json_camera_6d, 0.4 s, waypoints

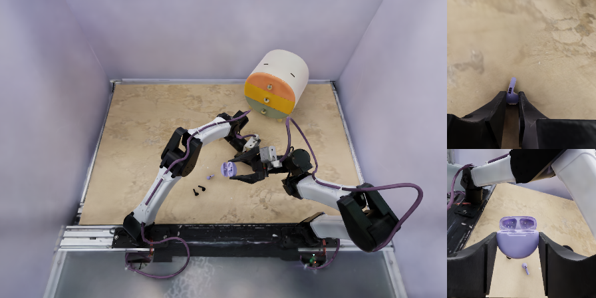R 32 64 795, -98 4 -18, -9 -96 26, 49. L 133 62 1033, 72 69 8, -61 69 -39, 16. Camera 951, 1 -49 -87
{"right": {"position": [0.032, 0.064, 0.795], "rotation": [0.160, -0.268, -0.950, -0.090, -0.962, 0.256], "gripper": 0.049}, "left": {"position": [0.133, 0.062, 1.033], "rotation": [0.321, -0.234, -0.918, -0.613, 0.687, -0.389], "gripper": 0.016}}

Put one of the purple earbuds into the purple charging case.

{"right": {"position": [0.032, 0.064, 0.795], "rotation": [0.160, -0.268, -0.950, -0.088, -0.962, 0.257], "gripper": 0.007}, "left": {"position": [0.043, 0.010, 0.913], "rotation": [0.276, -0.478, -0.834, -0.444, 0.706, -0.551], "gripper": 0.009}}
